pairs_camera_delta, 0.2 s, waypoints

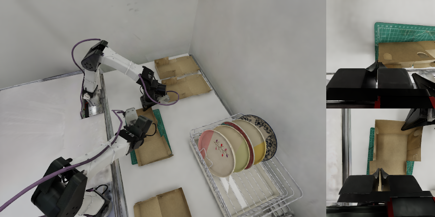R -141 132 800, -24 -15 96, 93 -30 18, 4. L -107 4 914, 1 58 82, 33 77 -55, 2. Camera 825, 0 -54 -84

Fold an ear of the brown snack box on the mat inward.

R: position x=-39 y=+18 z=-5 rotation rx=+0.3 ry=+0.8 rz=+0.9 grip=-1 | L: grip=-2
